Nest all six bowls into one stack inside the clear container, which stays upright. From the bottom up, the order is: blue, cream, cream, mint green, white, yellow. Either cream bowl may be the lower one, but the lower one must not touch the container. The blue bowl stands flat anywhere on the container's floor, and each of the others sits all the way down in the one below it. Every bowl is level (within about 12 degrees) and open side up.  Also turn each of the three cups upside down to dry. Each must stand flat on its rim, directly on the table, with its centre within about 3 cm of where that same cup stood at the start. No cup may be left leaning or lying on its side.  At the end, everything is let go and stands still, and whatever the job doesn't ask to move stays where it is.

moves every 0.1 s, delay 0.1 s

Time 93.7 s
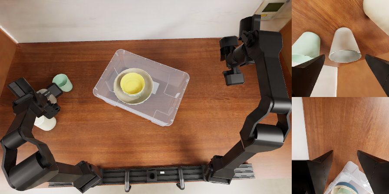C569 R580644340505596528510528404050 L375673317459580544427500432085

L494510507
L495510506
L496507505
L498503503500501500475
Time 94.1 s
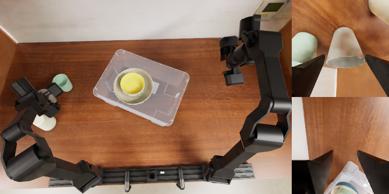C569 R580644340505596528510528404050 L373677319459580544427500432085

L499500501500501500475
L500499500500500500487
L500499500500500500489
L500499500500500500489
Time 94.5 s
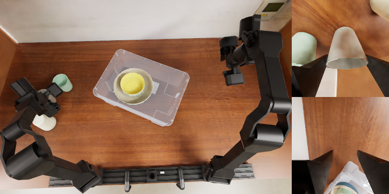C569 R580644340505596528510528404050 L372678319459580544426500432072

L500501500500500500489
L500494501
L500488500
L500484500
L500483500
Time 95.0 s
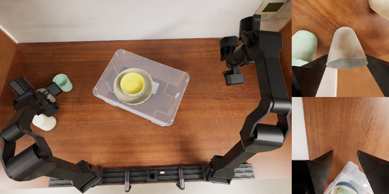C569 R580644340505596528510528404050 L372675319459580544426500432072

L501484499
L501484500
L500486499
L500492500
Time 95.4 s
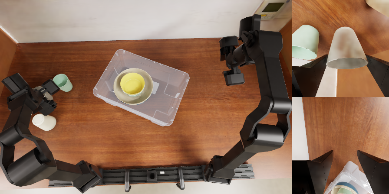C569 R580644340505596528510528404050 L372669319459580544426500432072

L501498500
hold
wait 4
L491499492499497499490
L469495472496489498490
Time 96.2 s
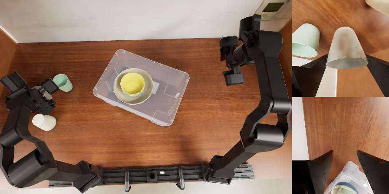C569 R580644340505596528510528404050 L372668319459580544427500432072

L448492446491481496490
L442490428489476494490
L451490428490477494490
L470493448494484495490
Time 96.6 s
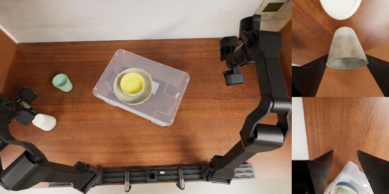C569 R580644340505596528510528404050 L353664297456587523446495416072

L489497478497494498490
L497499496
hold
hold
